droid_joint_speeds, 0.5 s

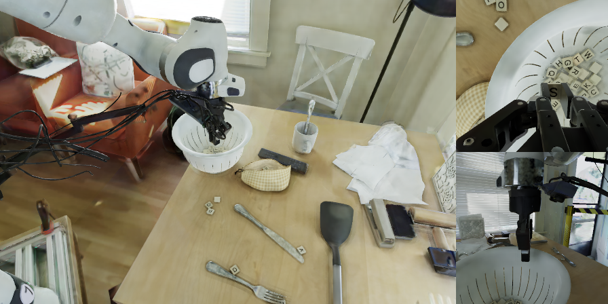R joints 21 22 -3 -111 0 131 7, 579 192 167, -2 -1 -100, -22 98 -1, 17. Camera 328 -348 688, 35 63 -70, 87 -50 -2

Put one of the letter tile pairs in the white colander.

[0.06, 0.21, 0.02, 0.08, 0.00, 0.13, 0.08, 1.00]
